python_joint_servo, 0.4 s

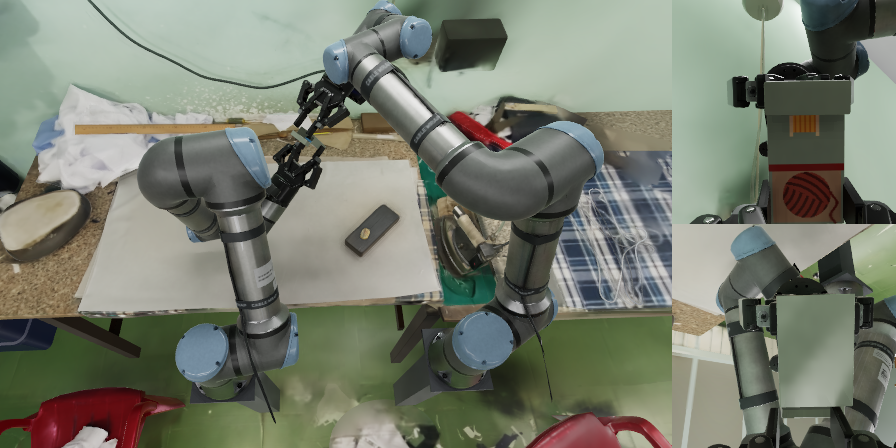R joints -60 -112 -67 -115 149 63, 460 73 412, -61 63 -47, -72 -69 0, 38. L joints -81 -128 -127 121 45 -37, 467 55 343, 60 -62 51, -72 -69 1, 48. Camera -186 36 1078, 50 -3 -87, -4 -100 1
right.servo_j([-1.042, -1.956, -1.166, -2.002, 2.596, 1.092])
right.gripper.move(0.038)
left.servo_j([-1.410, -2.230, -2.220, 2.115, 0.792, -0.643])
left.gripper.move(0.048)

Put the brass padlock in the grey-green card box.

right.servo_j([-1.081, -1.951, -1.094, -2.079, 2.524, 1.072])
left.gripper.move(0.007)
